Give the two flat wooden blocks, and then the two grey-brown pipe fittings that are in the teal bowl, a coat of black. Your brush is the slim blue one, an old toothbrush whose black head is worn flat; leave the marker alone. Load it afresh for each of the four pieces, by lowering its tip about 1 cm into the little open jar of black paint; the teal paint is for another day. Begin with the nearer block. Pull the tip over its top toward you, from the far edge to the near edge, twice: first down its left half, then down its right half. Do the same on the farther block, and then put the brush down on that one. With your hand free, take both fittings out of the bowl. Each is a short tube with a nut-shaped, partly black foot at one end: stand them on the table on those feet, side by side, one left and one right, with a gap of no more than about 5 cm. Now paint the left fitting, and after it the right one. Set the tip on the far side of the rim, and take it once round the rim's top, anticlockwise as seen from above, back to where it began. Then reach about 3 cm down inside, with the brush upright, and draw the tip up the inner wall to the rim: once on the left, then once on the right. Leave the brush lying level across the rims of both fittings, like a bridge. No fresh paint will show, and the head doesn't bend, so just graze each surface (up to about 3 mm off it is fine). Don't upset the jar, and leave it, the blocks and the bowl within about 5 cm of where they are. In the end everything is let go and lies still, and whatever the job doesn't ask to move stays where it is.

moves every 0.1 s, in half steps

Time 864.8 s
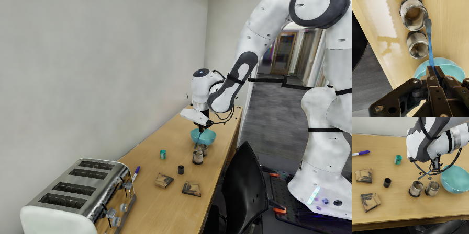C521 R535606476512593535419489558007e591467394

R496518516503500494493
R492514509
R493510507
R495510509501500496493
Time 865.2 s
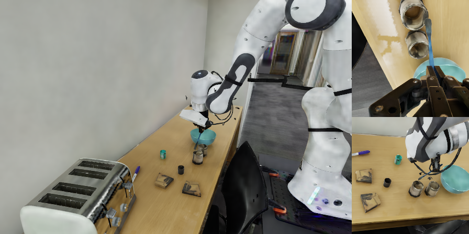C521 R534607476513593535419490558007e589469394

R496512507501502493493
R496512507500502494493
R496510507
R497506506
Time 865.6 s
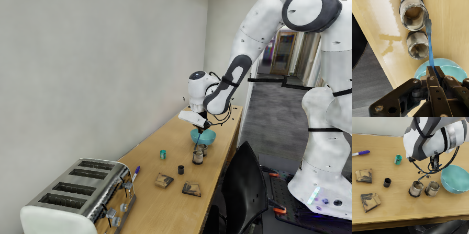C521 R534608477516593535419492558007e587470394

R500504506
R502502504
hold
R496508502
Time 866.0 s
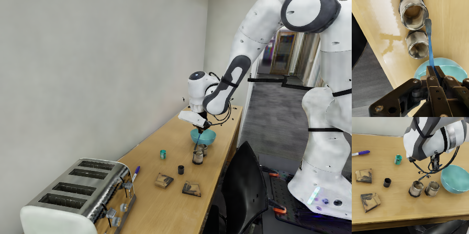C521 R534608477516592535419492559007e586470394

R490514499500500497493
R484510488497498494493
R480504475496498493493
R484500471494496489493
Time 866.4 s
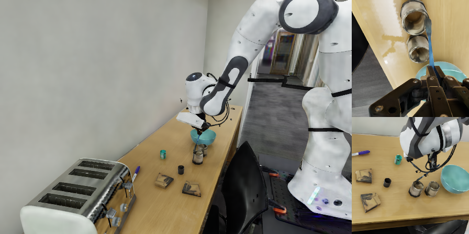C521 R532609475518593533419495558007e585471394

R491498469493496487493
R501496473491496486493
R508496477491496486493
R517498485491496486493
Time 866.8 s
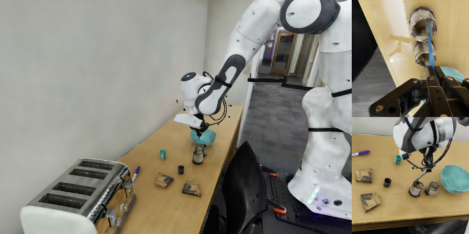C521 R532609470524592529418504556007e584471393

R522498491491496486493
R527500501493496487493
R528500508494498489493
R529500519496498490493
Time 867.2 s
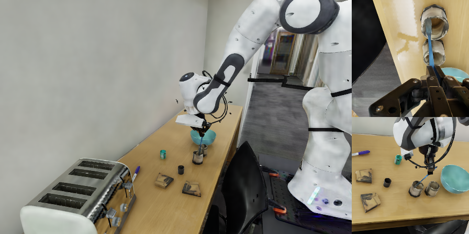C521 R536609470530592526417511555007e584471394

R529500525497500492493
R523500533498502493493
R521502539
R510502542501504499493
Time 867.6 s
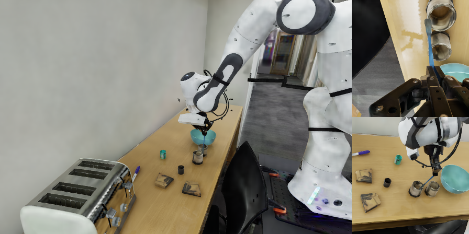C521 R539609474533591524418515555007e584472396

R501504545504504501493
R490504543506506503493
R481504540507506504493
R473504535506506506493
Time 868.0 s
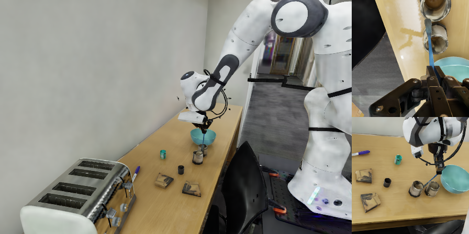C521 R539609479533591525419513558007e582473397

R468504531506506506493
R467502521506506506493
R465502514504506504493
R463502504503504503493
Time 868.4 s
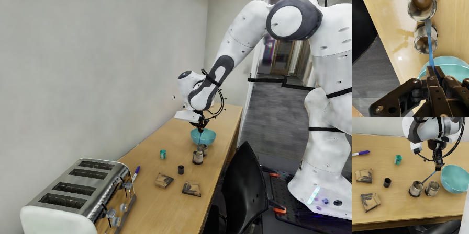C521 R534609481531592525420511559007e579475398

R462502497
R464502488500504497493
R468500481500504494493
R478492476498504493493
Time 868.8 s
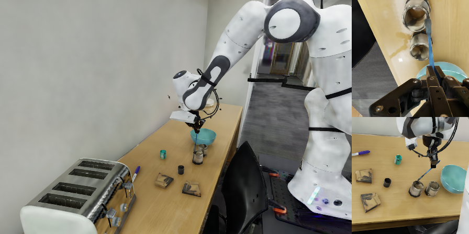C521 R529609478532592523420512559007e578476397

R487484471498502493493
R499474460515496495493
R506464450530488498493
R520468444544482500493
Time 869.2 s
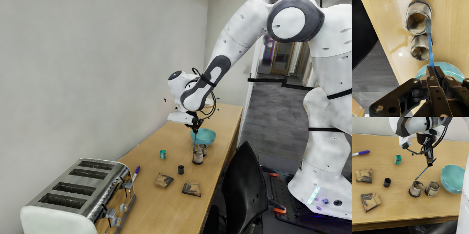C521 R527606474535589530419513557007e578476393

R530478437548478504493
R535498443547474509493
R538512451544474512493
R530528462543474513493
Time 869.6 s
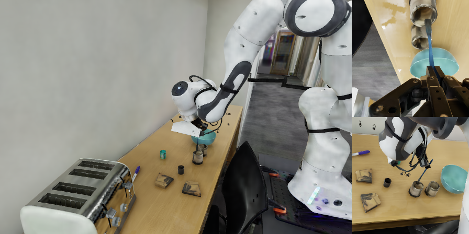C521 R530604468531577556412501547007e581473383

R522538471541472512493
R502548483528482505493
R487556496516494498493
R476554496508502494493
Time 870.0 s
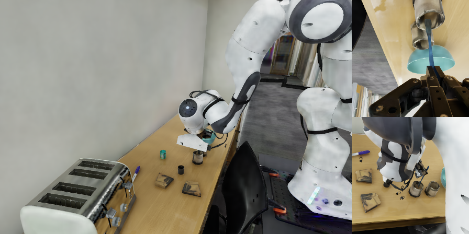C521 R532610465527568568409496540007e578476376

R470552494504506493493
R475528479498506496493
R485504469494508497493
R494480478490508499493
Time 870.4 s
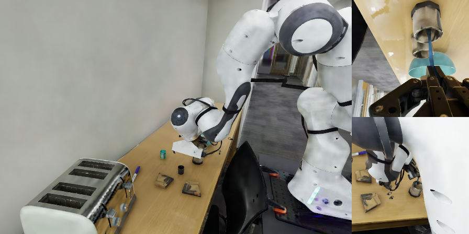C521 R529615462532567567410498544007e572481374

R501462487487508502493
R503454494485508505493
R503450497483510506493
R506448500480510506493
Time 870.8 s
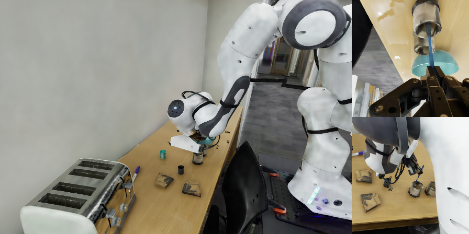C521 R529610462535570562413500549007e575478377

R506446503480510506493
R512484517485504505493
R516520532490498504493
R521554542494494503493
